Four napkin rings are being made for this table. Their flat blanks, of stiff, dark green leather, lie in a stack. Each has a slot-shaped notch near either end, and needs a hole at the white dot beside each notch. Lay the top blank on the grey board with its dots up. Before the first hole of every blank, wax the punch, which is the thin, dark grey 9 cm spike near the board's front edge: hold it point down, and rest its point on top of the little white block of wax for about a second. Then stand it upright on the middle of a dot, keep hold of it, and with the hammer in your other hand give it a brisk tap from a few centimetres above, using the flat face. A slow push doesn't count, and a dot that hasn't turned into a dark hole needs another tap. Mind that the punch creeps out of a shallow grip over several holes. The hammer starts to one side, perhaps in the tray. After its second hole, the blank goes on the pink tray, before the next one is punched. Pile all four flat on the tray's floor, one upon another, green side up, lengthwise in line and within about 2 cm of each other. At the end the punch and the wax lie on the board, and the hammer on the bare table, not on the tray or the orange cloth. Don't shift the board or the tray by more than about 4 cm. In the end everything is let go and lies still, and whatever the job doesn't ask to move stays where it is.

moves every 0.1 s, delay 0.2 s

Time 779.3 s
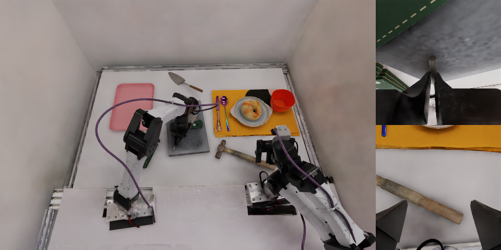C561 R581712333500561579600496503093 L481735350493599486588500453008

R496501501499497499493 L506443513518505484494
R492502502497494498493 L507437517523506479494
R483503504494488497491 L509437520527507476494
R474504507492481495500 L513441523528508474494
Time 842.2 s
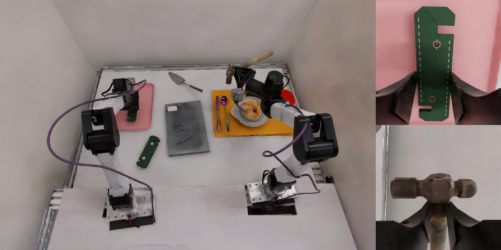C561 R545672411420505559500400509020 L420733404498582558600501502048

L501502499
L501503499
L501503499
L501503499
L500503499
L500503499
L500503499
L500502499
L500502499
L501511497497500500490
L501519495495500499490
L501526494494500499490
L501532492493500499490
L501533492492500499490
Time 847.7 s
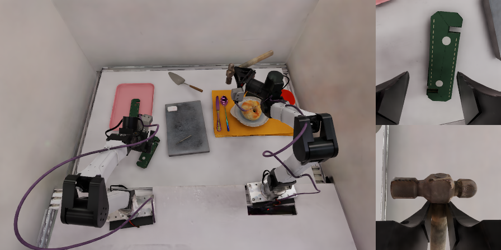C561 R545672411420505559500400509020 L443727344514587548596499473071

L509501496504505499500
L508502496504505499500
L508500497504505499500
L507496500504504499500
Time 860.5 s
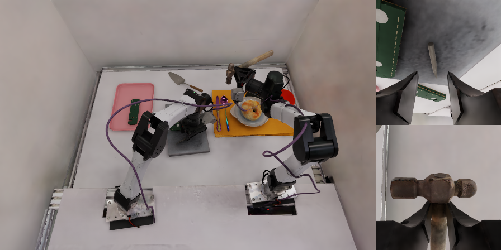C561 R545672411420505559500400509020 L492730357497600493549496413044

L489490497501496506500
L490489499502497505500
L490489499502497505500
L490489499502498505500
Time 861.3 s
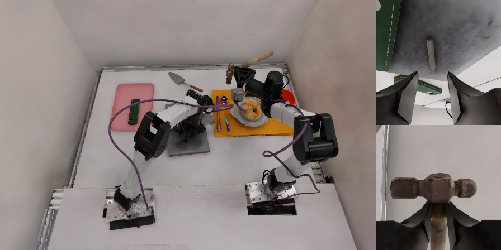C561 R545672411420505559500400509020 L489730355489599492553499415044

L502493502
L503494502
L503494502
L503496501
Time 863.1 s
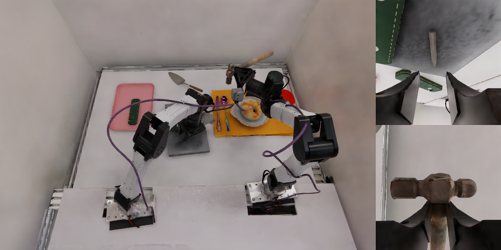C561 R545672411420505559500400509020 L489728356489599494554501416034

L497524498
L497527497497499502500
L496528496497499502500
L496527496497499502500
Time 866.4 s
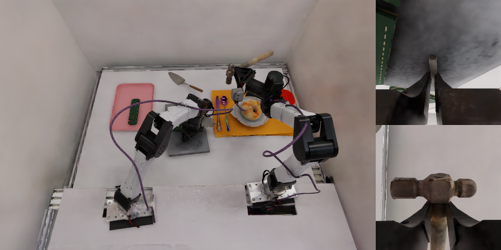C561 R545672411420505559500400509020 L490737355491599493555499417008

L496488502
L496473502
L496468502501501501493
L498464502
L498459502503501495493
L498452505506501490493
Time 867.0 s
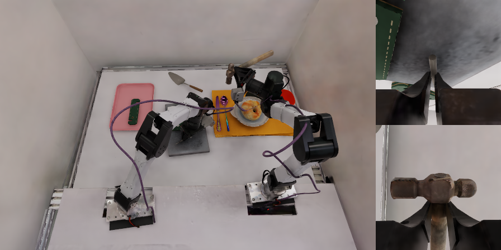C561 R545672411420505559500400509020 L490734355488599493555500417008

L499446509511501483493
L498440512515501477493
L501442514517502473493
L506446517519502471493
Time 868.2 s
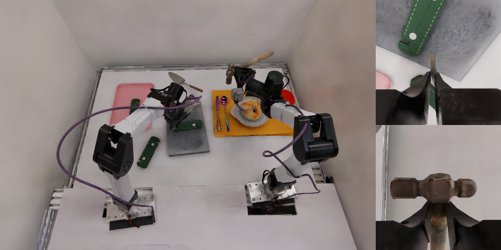C561 R545672411420505559500400509020 L482713364533592523557500418008

L510462541526507468493
L511458542528507468493
L510455542529508468493
L509452542530508468493
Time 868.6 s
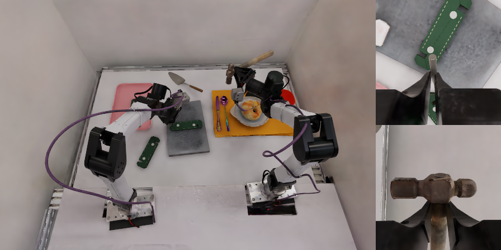C561 R545672411420505559500400509020 L479714373552579534559497419008

L508450542530508468493
L508450540530508469493
L507452539529507469493
L506458537527507470493
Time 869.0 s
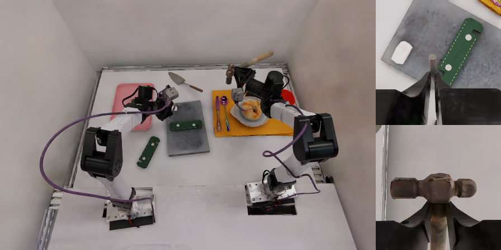C561 R545672411420505559500400509020 L477712384568557547558498419008

L504464535525507472493
L503465533524507474493
L502472528522507481493
L502478522519507487493
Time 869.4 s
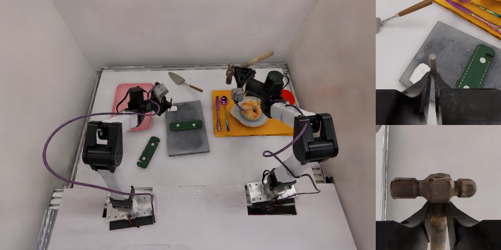C561 R545672411420505559500400509020 L475711395578531555559497419008

L503480515516507492493
L504481510513507494493
L504480508512506496493
L504480508512505497493
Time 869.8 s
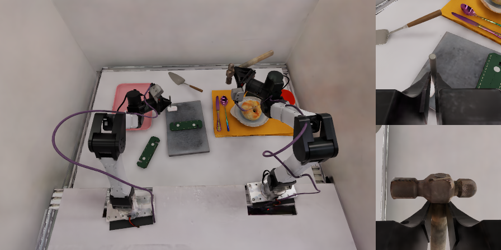C561 R545672411420505559500400509020 L474714401581518556557497418008

L503481507511504497493
L503481507511504497493
L503480506510504497493
L502480505509504498493
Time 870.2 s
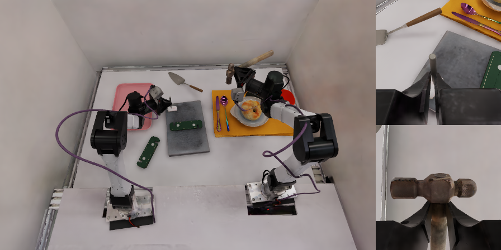C561 R545672411420505559500400509020 L475717401582516555556498417008

L502481505509504498493
L502483504509504498493
L502482504509504498493
L502481504508504498493
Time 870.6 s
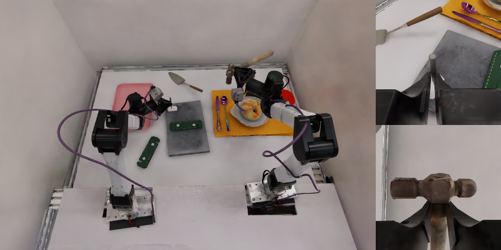C561 R545672411420505559500400509020 L475719402582515555556498417008

L502477504508504498493
L502476504508504498493
L502477503508504498493
L502477504508503498493
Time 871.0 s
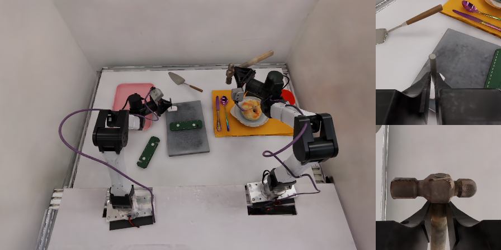C561 R545672411420505559500400509020 L475720402582515555556498417008

L502478504507503499493
L502481504506502499493
L501485503504501500493
L500489501
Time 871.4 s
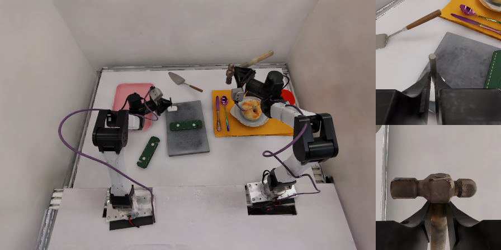C561 R545672411420505559500400509020 L475717402584512554554501416008

L500492501
L500492501
L500494501
L500497500
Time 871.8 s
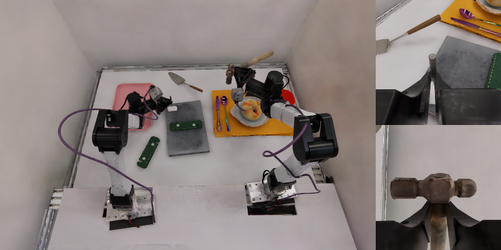C561 R545672411420505559500400509020 L475715403584510553553503415008

hold
L500504500
L500504500
L499503500
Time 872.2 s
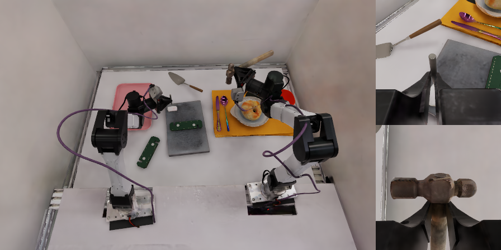C561 R545672411420505559500400509020 L475713403584510553553504415008

L499502501
L499502501
hold
hold
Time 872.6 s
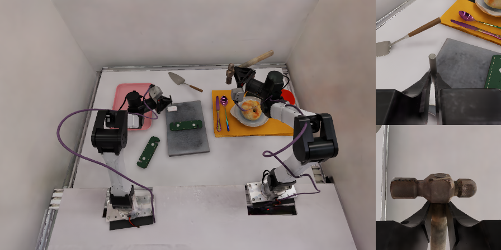C561 R545672411420505559500400509020 L475714403584510553553503415008

L500507503499500500493
L500513504498500500493
L500513504
L500520502496500500493
L501526499494500500493
L501526498494500500493
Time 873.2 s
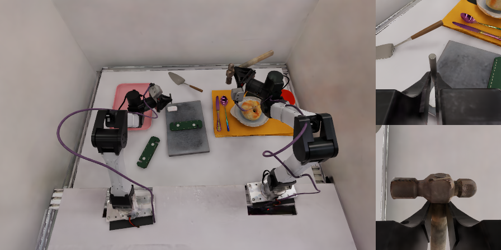C561 R545672411420505559500400509020 L475713404584509553553504415008

L500525498494500500493
L500524498495500500493
L500524498495500500493
L501525498494500500493
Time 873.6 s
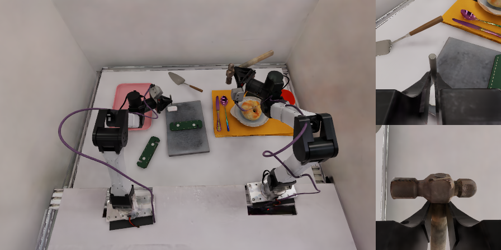C561 R545672411420505559500400509020 L475715404584511553553502415008

L500525498494500500493
L500523498495500500493
L500521498495500500493
L500519498496500500493
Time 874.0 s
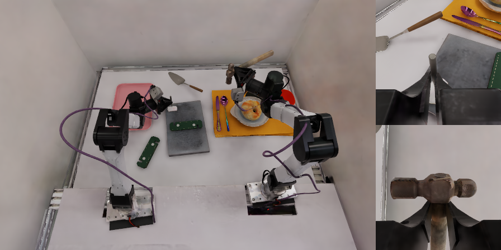C561 R545672411420505559500400509020 L475718404584512553553500416008

L500517498496500500493
L500517498496500500493
L501517498496500500493
L500517498496500500493
L500515498497500500493
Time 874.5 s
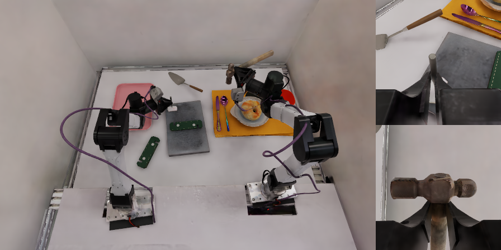C561 R545672411420505559500400509020 L475719404584512553554500416008

L500508499
L500506498
L500506498
L500506498
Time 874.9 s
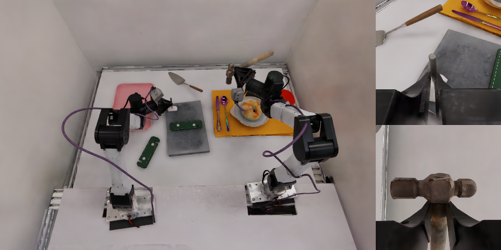C561 R545672411420505559500400509020 L475721404584513553554499416008

L500506498
L500506498
L500506498
L500506498
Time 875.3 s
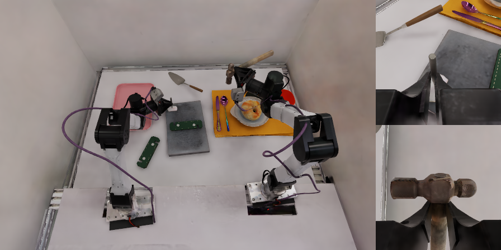C561 R545672411420505559500400509020 L475721404584512553554499416008

L500506498
L500505498
L500506498
L500503498
L500500498
L500500498
L500500498
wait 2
L500496498
L500492498
L500493498
L499493498
L500493498
L500493498
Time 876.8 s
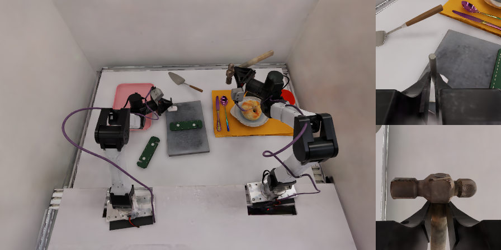C561 R545672411420505559500400509020 L475721404584513553554499416008

L500478498
L499463498
L500461499
L501459502505500499493
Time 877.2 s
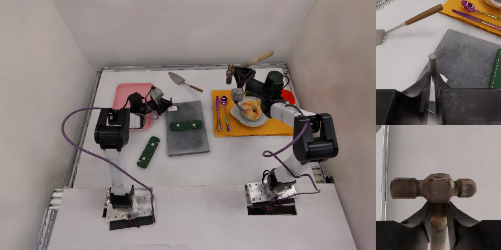C561 R545672411420505559500400509020 L475722403584515553554496416008

L501453506510501499493
L500448508513500498493
L502442508514501498493
L504437508516501497493
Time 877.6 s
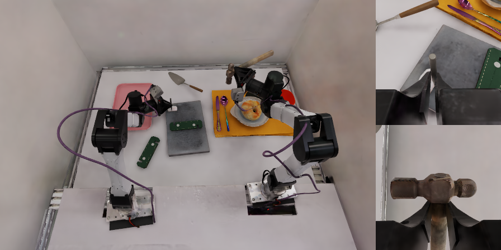C561 R545672411420505559500400509020 L475720401583520551554488417008

R496500497500499500490 L512443501517501497493
R491499494500497500490 L518450496517501497493
R481499488500494500490 L525458488517501497493
R472498481500492500490 L533463482517501497493
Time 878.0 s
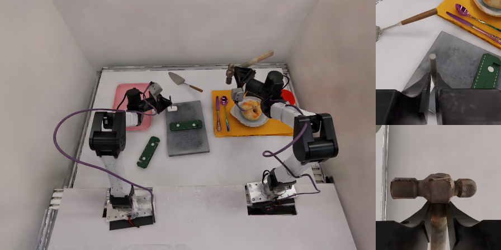C561 R545672411420505559500400509020 L475714400583519552555488417008

R463498475500489500490 L536463481518501497493
R460497471500489500490 L534460484519501497493
R462496469500489500490 L532458486520500496493
R463495469500489500490 L531457487520499495493
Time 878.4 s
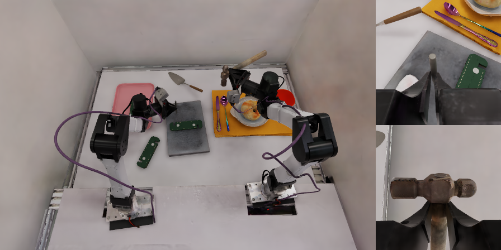C561 R537672407416505554500400509020 L483716392584519551554488417008

R464495470500489500490 L532458485520499495493
R465497471500489500490 L533458485520500494493
R465499471499489499490 L533457485520500494493
R465499470499489499490 L532456486520499493493
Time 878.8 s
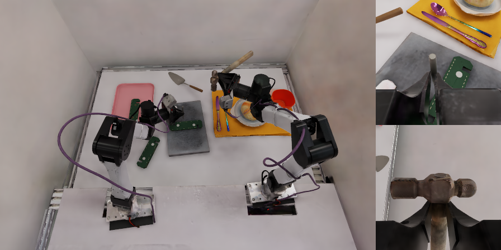C561 R525670399410504544499400508020 L492717385584519551554490416008

R465498470499489499490 L529457488520499493493
R465496470500489500490 L526458491520499492493
R467495472501490500490 L518460498519499492493
R470494475501491500490 L512463502518499492493
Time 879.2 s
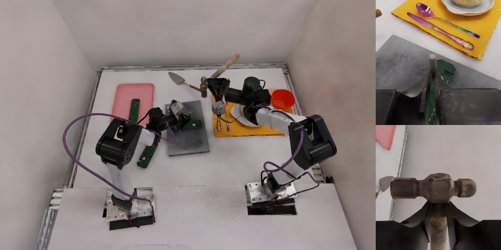C561 R513671392406506533497400509020 L500718378584518551553492416008

R479494483501494500490 L508464505517499492493
R486501489501496500490 L507470504515500493493
R491506494 L508476503514501493493
R494506496501498501490 L508478502513501494493
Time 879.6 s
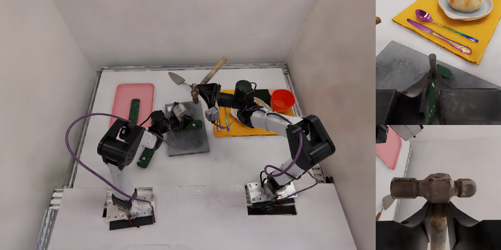C561 R504672384403506524496401509020 L502717378583515553555496416008

R495511497 L508479501512501494493
R497517498 L508476501512501494493
R498522499 L508475502513502494493
R499522498 L508476502513502494493
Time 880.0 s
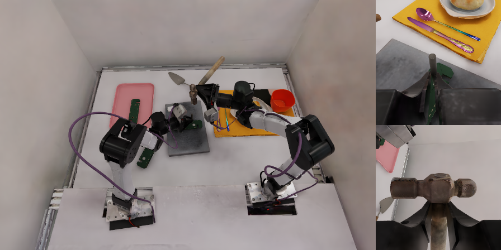C561 R502671383403504522497400507020 L502719378583514554555496417008

R499519498 L508476501512502494493
R499516498 L508475501513502494493
R499515498 L508474501513502494493
R498515498 L509474501513502494493
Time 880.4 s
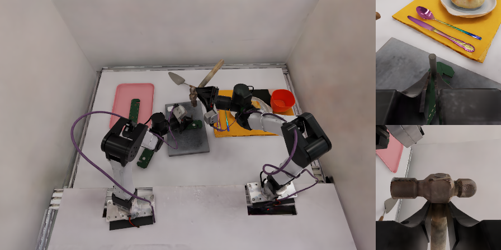C561 R502676383403505522497400508020 L502720378583514554555496417008

R499514498 L508474501512502494493
R499511498 L508473501512502494493
R499510498 L508472501512502494493
R499509498 L508472501512502494493
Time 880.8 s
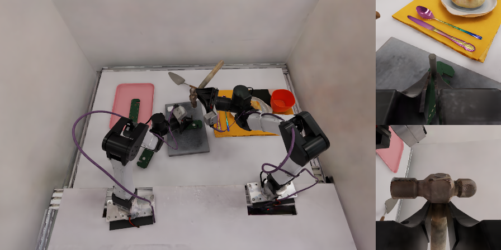C561 R502677383403504522497400507020 L502721378583514554555496417008

R499510498 L508472501512502494493
R499510498 L508474501512502495493
R499507498 L507476501510502495493
R499503499 L504480501509501496493
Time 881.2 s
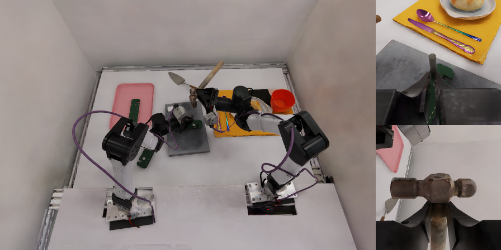C561 R502679383403504522497400508020 L503719378583511554555498416008

L502484502507500497493
R500498500 L501488501505500498493
L501492501503500499493
L500495501
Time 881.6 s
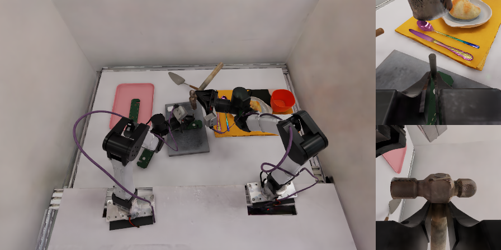C561 R502680383403505522497400508020 L504715378584506554554501416008

L500497500
L500498500
hold
hold
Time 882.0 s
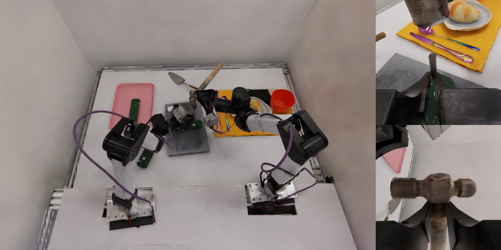C561 R502680383403505522497400508020 L504714378584504554554502416008

hold
hold
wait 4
L500502500
L500502500
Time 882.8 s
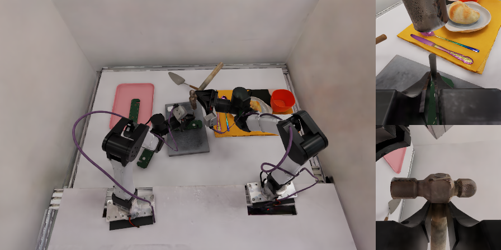C561 R502680383403505522497400508020 L504713378584504554554503416008

hold
hold
hold
hold
hold
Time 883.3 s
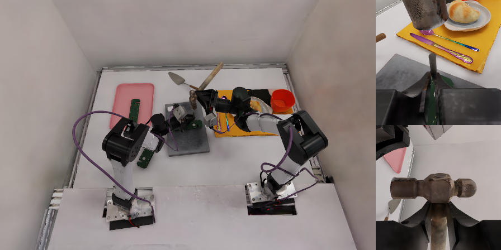C561 R502680383403505522497400508020 L504714378584504554554502416008

R500504500 L499505501499500500493
R500509499501500500490 L499510501498500501493
R500513499 L499512501
R500517499502500500490 L499514501497500501493
R500519499 L499516500497500501493
R500515499 L499517500496500501493
R500512498502500501490 L499518500496500502493
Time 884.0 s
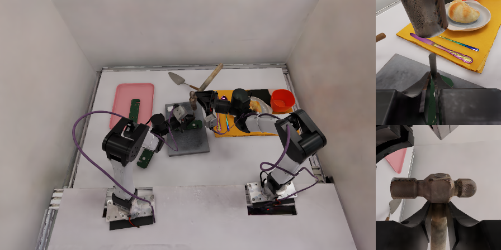C561 R502682383403505522497400508020 L504714378584504554554502416008

R500509498503500501490 L499517500496500502493
R500511498503500501490 L499518500496500502493
R500510499 L499518500496500501493
R500507499 L499517500497500501493
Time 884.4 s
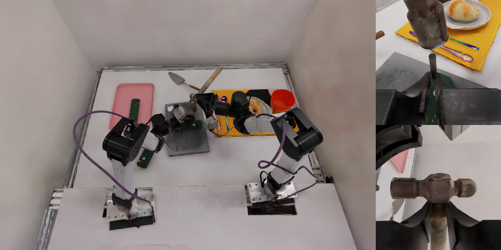C561 R502685382403504522498400507020 L504715378584505554554501416008

R500505499 L499516501497500501493
R500503498 L499512501
R500504499 L499511501
R500505498 L499511501
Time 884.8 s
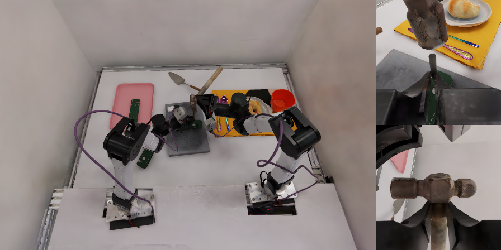C561 R502686382403503522498400506020 L504717378584507554554501416008

R500505499 L499509501
R500504499 L499504501
L500498502
L500496502
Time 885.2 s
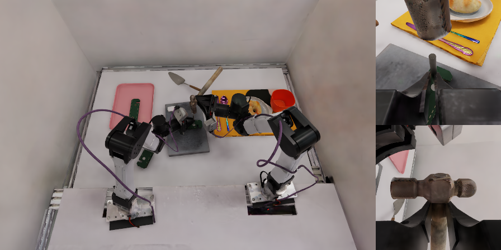C561 R502687382402503522498400507020 L504720377584509553554499416008

L500497502
L500498502
L500498502
hold
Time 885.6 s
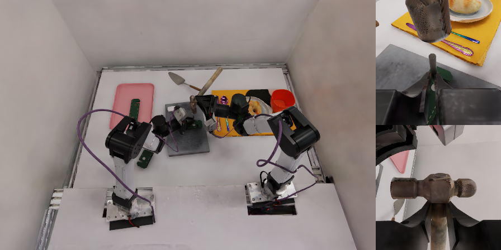C561 R502687382402503522498400506020 L504720378584508554554499416008

hold
hold
hold
hold
hold
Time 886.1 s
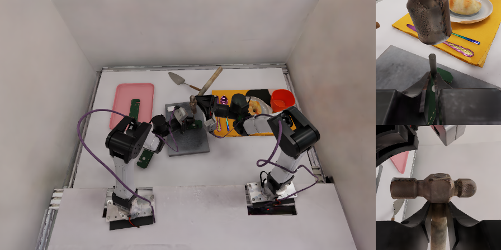C561 R502687382402503522498400506020 L504719378584508554554500416008

hold
R499500501 L499503499
R498500503 L498506498499500501493
R498500503 L498507498
R498500503 L499508498498500501493
R499498503 L499509497
R499496502 L499509497498500501493
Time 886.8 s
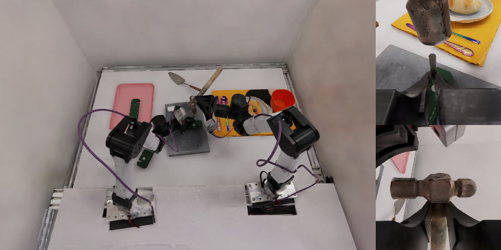C561 R502688382402504522498400506020 L504720378584508553554499416008

R499496502 L499507498
R499496502 L499505498
R499493502 L499505498
R499489502 L499505498
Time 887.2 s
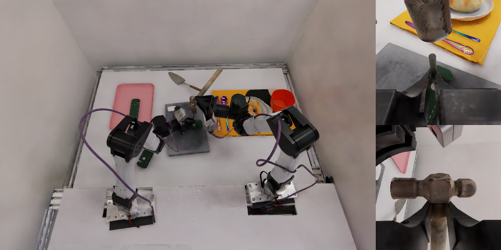C561 R502688382402504522497400506020 L504721378584509553554499416008

R499504502501500501490 L499505498
R500520500503500502490 L499505498
R501535499504500503490 L499505498
R502546497504500503490 L499505498
R504541493504500502490 L499505498
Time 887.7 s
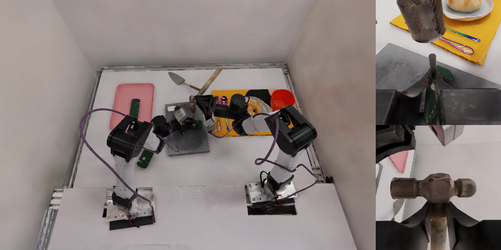C561 R501692384402502522499400504020 L504721378584509553554499416008

R504528492505500503490 L499504498
R505514492498501499490 L499500498
R504499494492501496490 L498496499
R504486496488501493490 L499492499
